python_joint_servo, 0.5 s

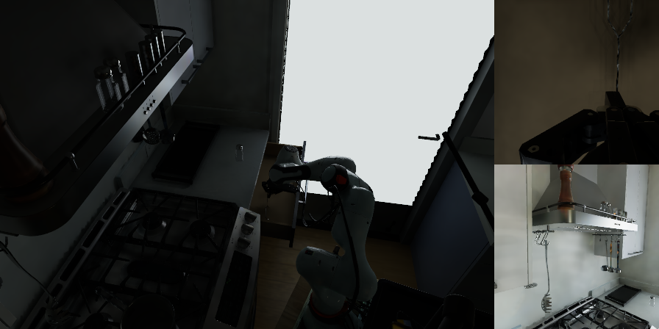R joints 93 -64 -135 -88 -36 137 26, 489 -510 -132, 23 13 -96, 85 46 27, 1. Camera -52 642 1205, 38 -65 -66, -86 -51 0
arm.servo_j([1.625, -1.121, -2.351, -1.542, -0.633, 2.397, 0.460])
arm.gripper.move(0.001)

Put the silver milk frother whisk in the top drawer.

arm.servo_j([1.658, -1.131, -2.372, -1.479, -0.643, 2.357, 0.462])
arm.gripper.move(0.000)
